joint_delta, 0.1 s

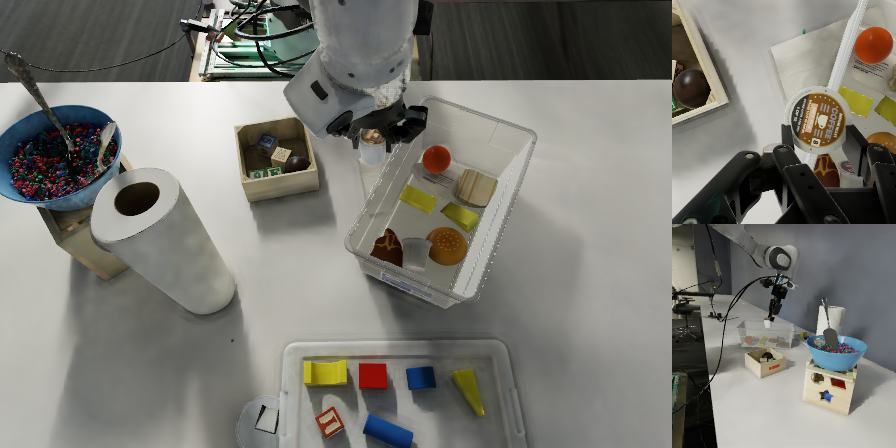R joints -11 11 25 -105 4 102 23, 522 152 186, -26 9 -96, 17 98 5, 42. Camera 918 110 670, -48 -2 -88, -1 100 -1

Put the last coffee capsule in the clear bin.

R533573513589449481484460
